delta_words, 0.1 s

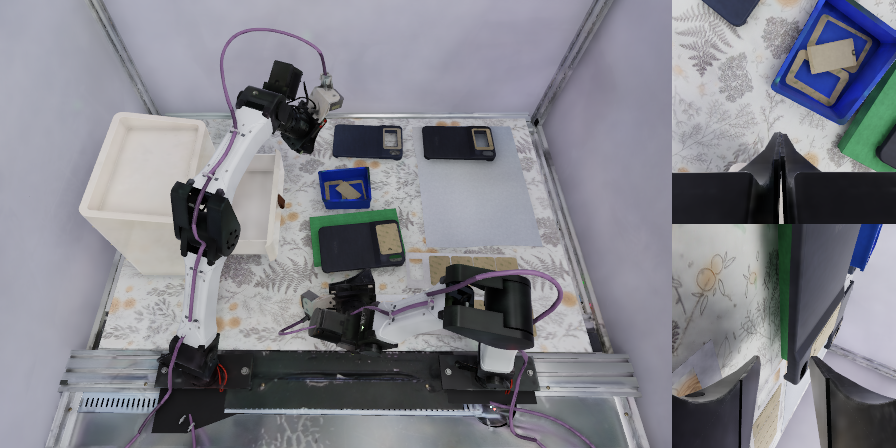R 55 908 381, -7 48 87, -6 -88 48, 40. L -71 776 668, 49 79 36, 57 2 -82, 0. Camera 951, -1 86 51, 100 1 0

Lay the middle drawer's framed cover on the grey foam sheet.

R up 1 tipaway 1 tipleft 1 close 1 L right 0
